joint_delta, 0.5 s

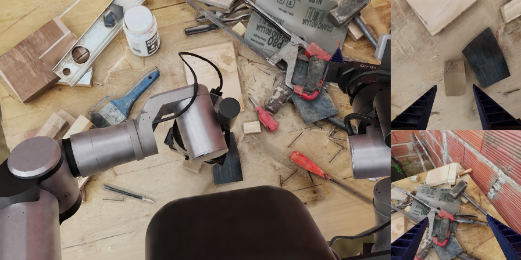R joints -2 -21 -14 -145 -9 89 -69, 394 -368 247, 78 -25 -57, -31 -95 -1, 103. L joints -67 19 -70 -87 59 88 39, 288 -22 51, 0 0 -100, -52 -86 0, 64. Camera 118 5 1117, 21 -3 -98, -16 -99 0

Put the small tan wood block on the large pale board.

L519485482540482469513460
